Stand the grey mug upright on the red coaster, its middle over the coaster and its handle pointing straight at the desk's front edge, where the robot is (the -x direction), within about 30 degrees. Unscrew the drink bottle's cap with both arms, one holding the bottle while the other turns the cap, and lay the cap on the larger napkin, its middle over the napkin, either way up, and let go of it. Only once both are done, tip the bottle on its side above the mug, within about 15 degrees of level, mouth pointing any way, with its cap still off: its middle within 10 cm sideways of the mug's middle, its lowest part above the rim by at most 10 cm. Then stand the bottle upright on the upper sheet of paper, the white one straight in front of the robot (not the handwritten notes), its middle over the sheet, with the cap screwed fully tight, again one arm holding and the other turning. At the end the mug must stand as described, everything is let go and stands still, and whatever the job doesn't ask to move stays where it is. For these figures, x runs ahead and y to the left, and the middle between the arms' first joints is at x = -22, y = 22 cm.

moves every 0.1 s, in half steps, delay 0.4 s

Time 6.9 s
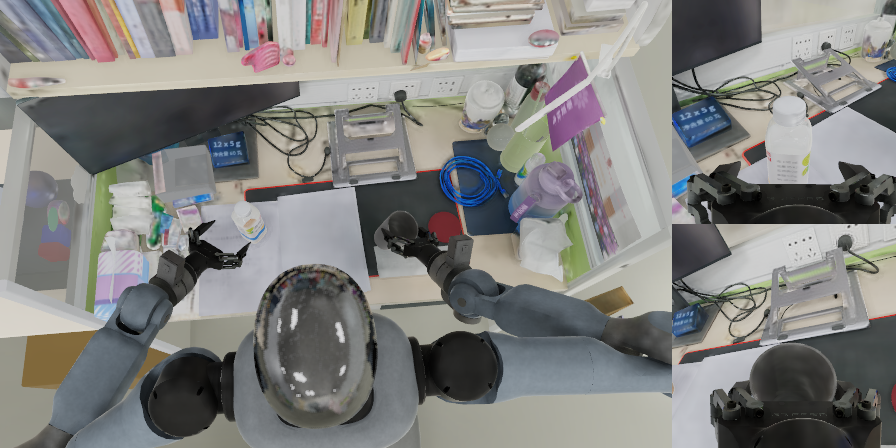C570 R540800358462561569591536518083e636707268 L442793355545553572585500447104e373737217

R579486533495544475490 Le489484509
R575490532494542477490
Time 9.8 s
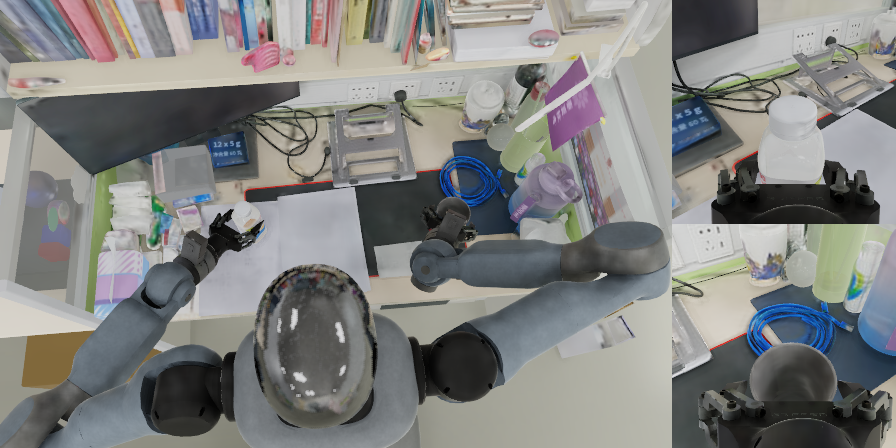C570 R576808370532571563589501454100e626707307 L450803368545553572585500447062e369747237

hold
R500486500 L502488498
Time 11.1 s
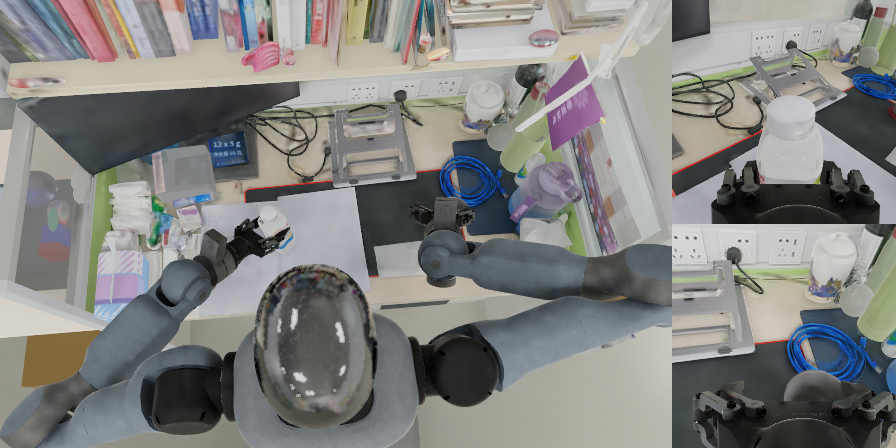C570 R563794371511575565599484501103e632702293 L474799359559554560577485438058e372754243

R436474501486434480500 L602486465513526509490
R438474495484436478500e448362567 L594484470513524508490
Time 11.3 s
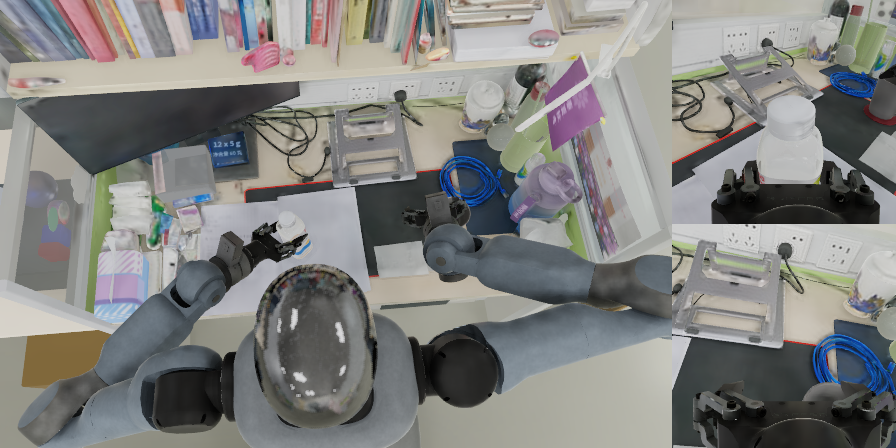C570 R557792371502578563596480521103e633702291 L483799356562554557573485434058e374758246

R441470489485436476492 L563510477509516505490e510512551
R445468486487438476492 L540530484506510503490e498496538
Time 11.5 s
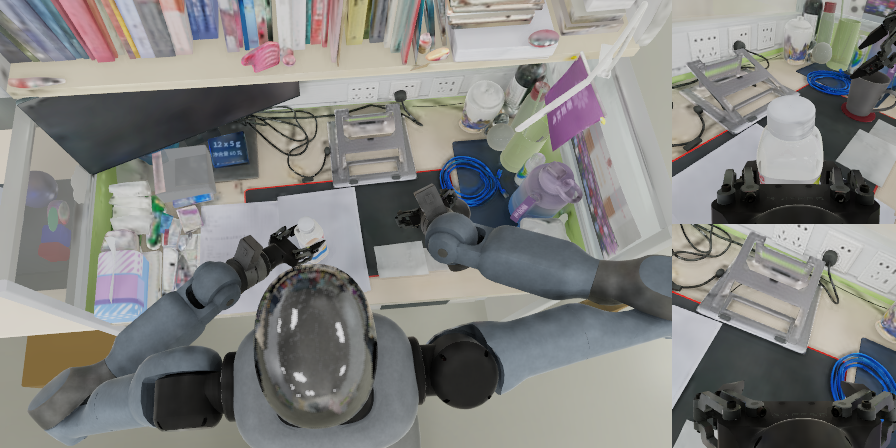C570 R548790371491582556582475551103e632699292 L496798351566554552566491425058e376763253

R443470474485440476488e406376552 L511540495502504504490
R439472465485442476492e392382550 L502526502
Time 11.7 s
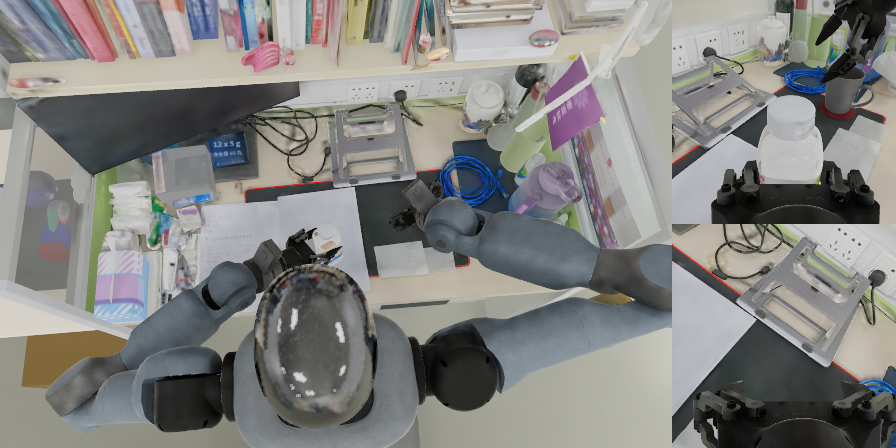C570 R542789370485586549570475566103e629692296 L504798349568554550561495421058e379766257

R438470461485444476488 L500510502
R437470455485444476492 L500506500e488484521
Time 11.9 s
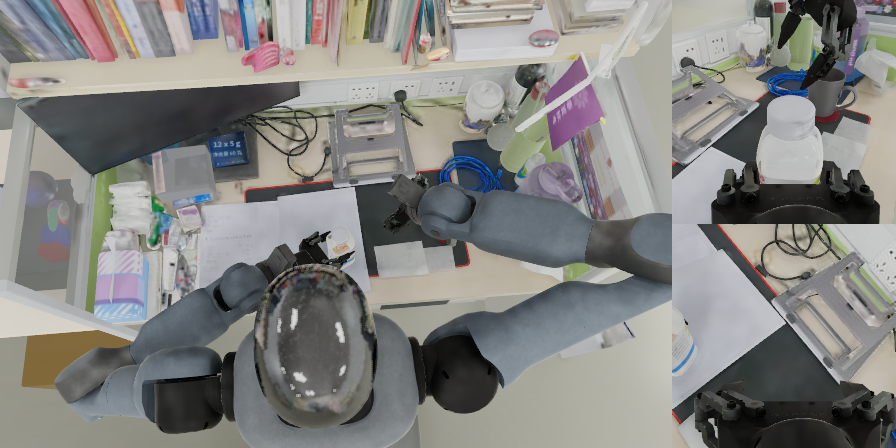C570 R536786368481590540550474582099e622677303 L510799347570553548557499418058e380768261

R433466448485446476487e371412524 L500504500e485480527
R432468442485448476490e358414512 L496504500
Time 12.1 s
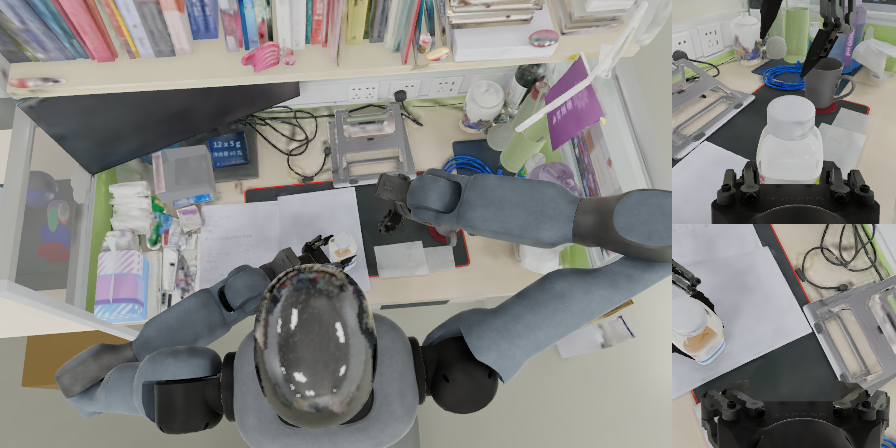C570 R529784364481594529529477593092e612665308 L511802346570553547556500417058e380767263

R441470451486452478487 L496504500
R448474458488458483492 L496504500
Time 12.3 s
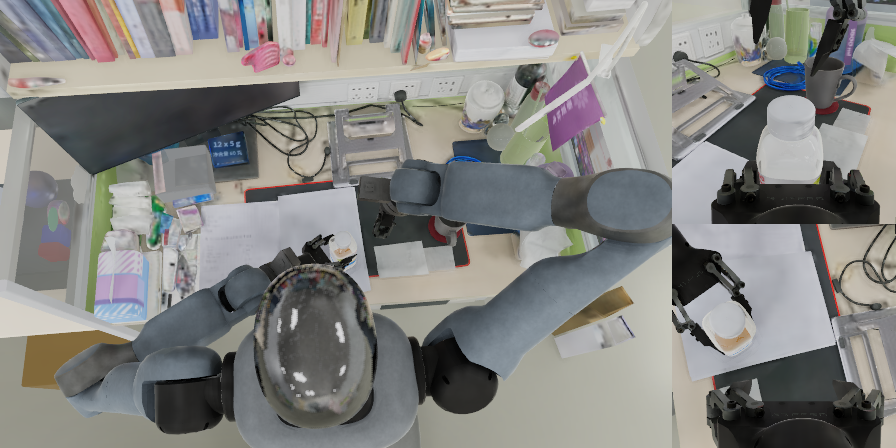C570 R523781358484597519507482598086e601655313 L511803347570553548556500417058e379767263

R463482474493474489493e418464491 L496504500e488482521
R473488485497484494500e435470485 L496504500e485478527
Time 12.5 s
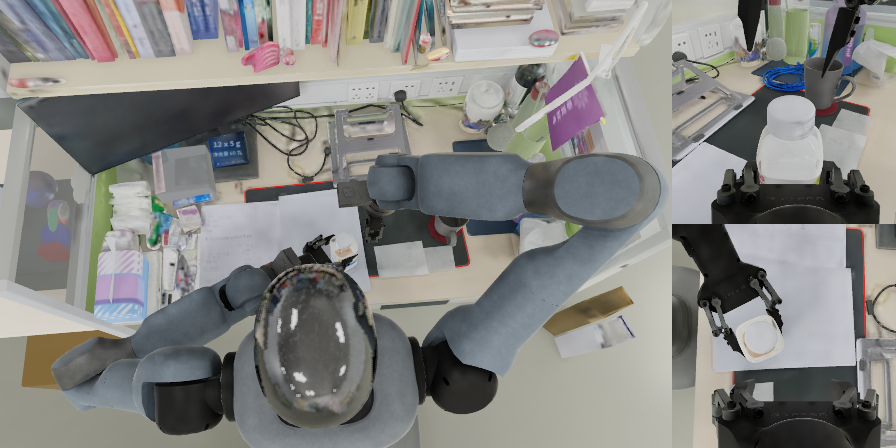C570 R514777350491599508481491598076e585645316 L511803346571553547556500417058e378765266

R492492497498492496500 L498504500
R498496502
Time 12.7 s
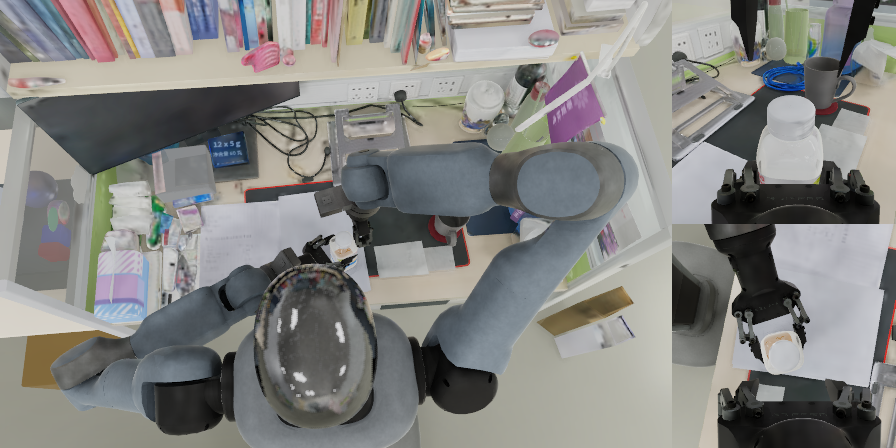C570 R510776346496600503469496595071e576641316 L511803346571553547556500417058e378765266

hold
hold
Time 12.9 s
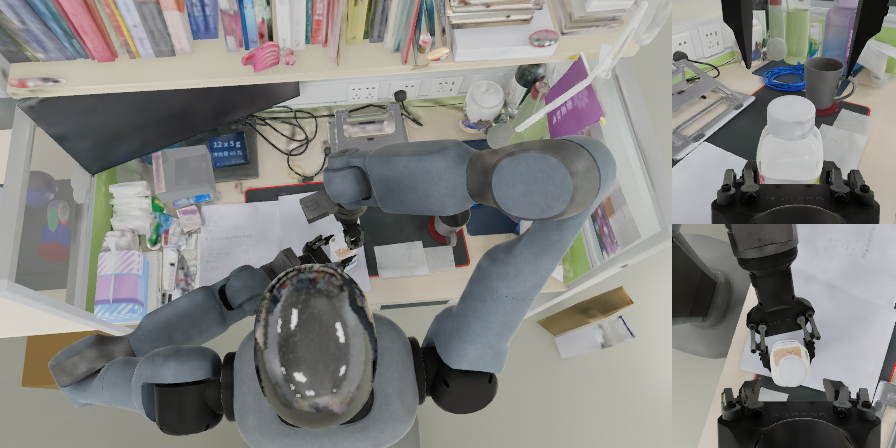C570 R507774343499600500461499592067e569638316 L511803347571553547556499417058e377764267

hold
hold
